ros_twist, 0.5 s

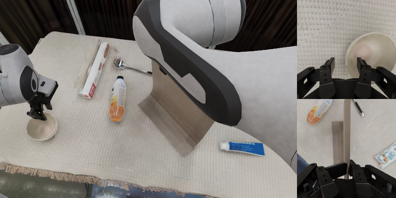R 485 -34 357, 2 -3 -100, 74 -67 3, 0. L 385 467 60, -19 0 -98, -98 0 19, 45. Camera 104 -4 870, 44 7 -89, 15 -99 0

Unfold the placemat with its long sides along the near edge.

right_twist: {linear: {x: -0.038, y: 0.076, z: 0.001}, angular: {x: 0.00, y: 0.00, z: -0.73}}
right_gripper: {position: 0.000}
left_twist: {linear: {x: 0.000, y: 0.000, z: 0.000}, angular: {x: 0.00, y: 0.00, z: 0.00}}
left_gripper: {position: 0.045}
